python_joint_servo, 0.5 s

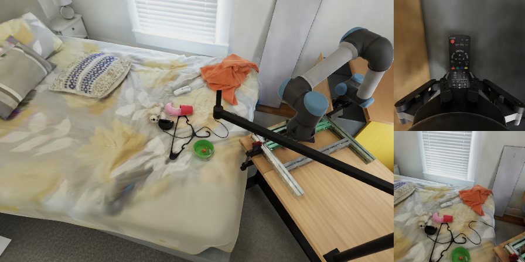R joints -321 -28 94 -158 -89 -48, 510 -409 -113, 3 0 -100, -5 -100 0, 47. Camera -867 418 1056, 62 13 -77, 20 -98 0
arm.servo_j([-5.603, -0.486, 1.645, -2.752, -1.551, -0.836])
arm.gripper.move(0.047)

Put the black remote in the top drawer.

arm.servo_j([-5.601, -0.467, 1.640, -2.765, -1.549, -0.834])
arm.gripper.move(0.062)
